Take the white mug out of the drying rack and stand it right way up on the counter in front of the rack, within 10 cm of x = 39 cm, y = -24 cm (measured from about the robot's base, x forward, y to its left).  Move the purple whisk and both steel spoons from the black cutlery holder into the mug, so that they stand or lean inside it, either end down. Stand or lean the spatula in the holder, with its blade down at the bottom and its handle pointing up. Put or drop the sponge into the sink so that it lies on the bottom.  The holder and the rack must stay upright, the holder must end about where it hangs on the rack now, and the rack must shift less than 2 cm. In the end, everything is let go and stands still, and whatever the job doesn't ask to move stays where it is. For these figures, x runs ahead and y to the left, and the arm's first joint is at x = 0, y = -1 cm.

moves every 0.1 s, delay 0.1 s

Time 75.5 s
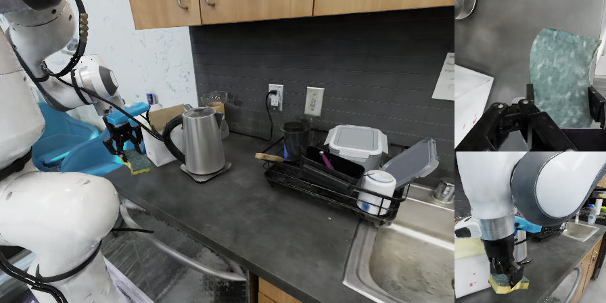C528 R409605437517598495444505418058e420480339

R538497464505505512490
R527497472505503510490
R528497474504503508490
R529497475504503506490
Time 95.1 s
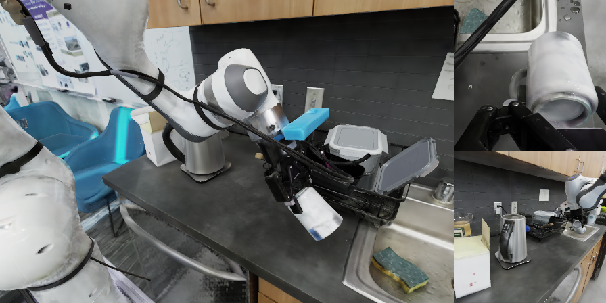C528 R537593351543583465438499421072e425477319

R490503507491501483490
R490503508490501481490
R495499506490502482490
R493503509489502482490
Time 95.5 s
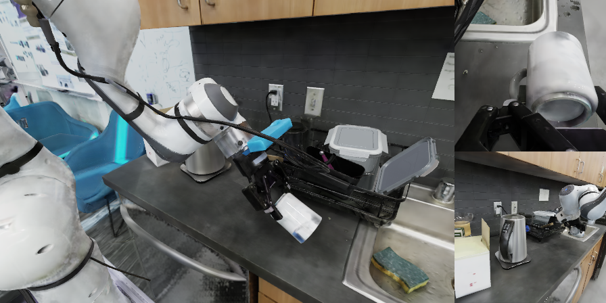C528 R528600355556572460442500418072e424477321

R493504513488502480490
R498502513490502482490
R498507516490502482490
R500508517491502483490
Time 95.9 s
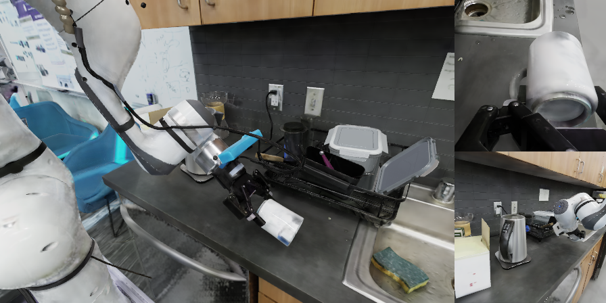C528 R520606358567559455445499417072e426478327

R505505515493502486490
R509507514496503489490
R514506513498504491490
R518503512499504492490
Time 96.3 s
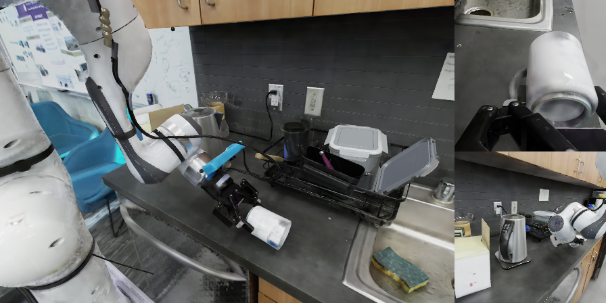C528 R514613360573550453447497415072e433479334

R520499512499504492490
R520497512499504493490
R520496511500504493490
R519496512500504494490
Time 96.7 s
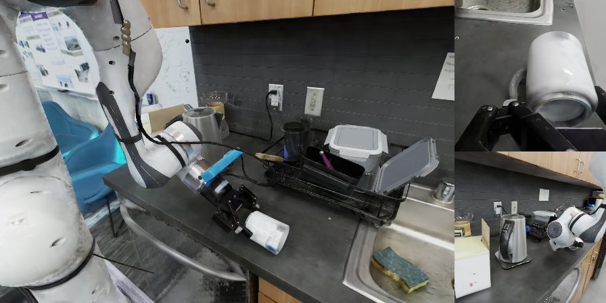C528 R514616360573548452447497415072e438481338

R518499511501504495490
R518501511501504495490
R517504512501504496490
R517503511501504496490
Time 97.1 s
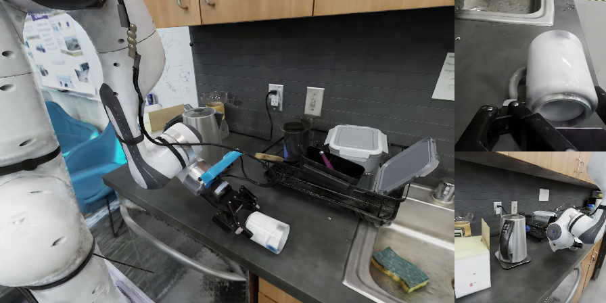C528 R514617360574547452447498415072e439482340

R517501511501504496490
R518498511501504496490
R517497510501504496490
R517497510501504496490
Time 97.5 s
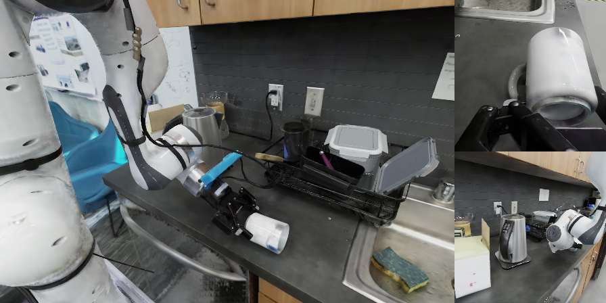C528 R514618360574547452447498415072e441482341

R517497510501504496490
R516497510501504497490
R514498509501503497490
R510498506501502498490
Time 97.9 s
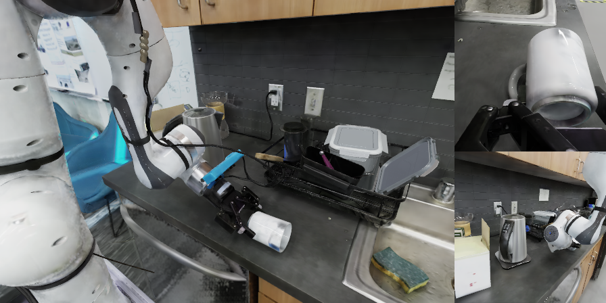C528 R516618362575545451445499416072e443483342

R506498502
R502498500
R499498498
R498498498
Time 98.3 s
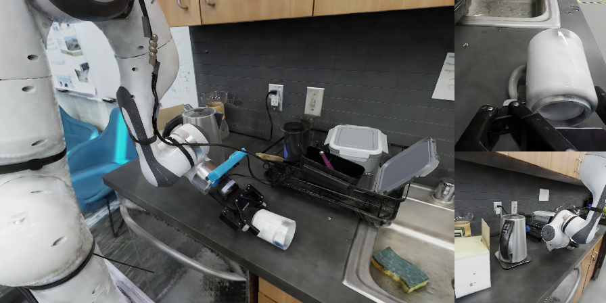C528 R519618363574544450444501417072e445484344

R498498498
R498498498
R498498498
R498498498
R498498498
R498498498
R498498498
R499498499
R499498500
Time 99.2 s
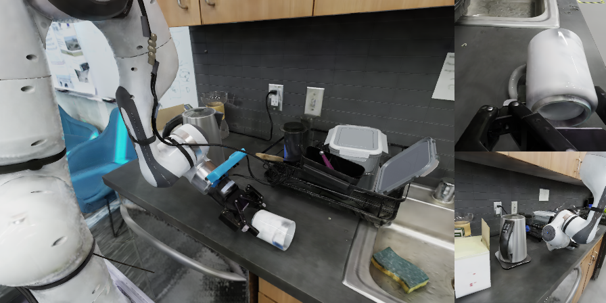C528 R518618363574544450444500417072e445484344

R500498501
R501498502
R501498502
R501498502
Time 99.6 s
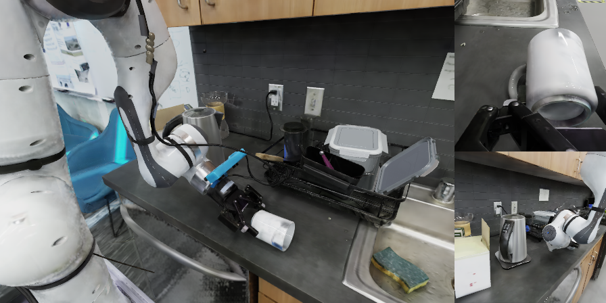C528 R518618363574545450444501417072e444484343

R501498502
R501498501
R502498501
R502498500500501500517
R501499500499501500517
R501499500499501500517
R501500500499500500511
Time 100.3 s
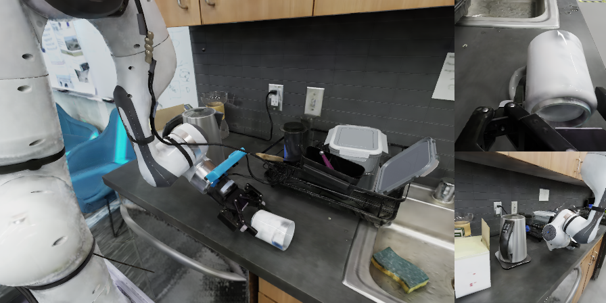C528 R518618363575545450444501417082e444484343

hold
R499502499
R499502499
R499502500
R499503500
